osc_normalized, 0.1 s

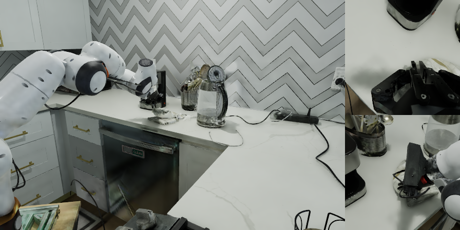R 738 -500 75, 61 -15 -78, 0 -98 19, 9. Camera -572 -381 435, 94 -17 -30, -17 -98 0

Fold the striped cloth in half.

[0.027, -0.032, 0.098, 0.058, -0.041, -0.002, 1.00]
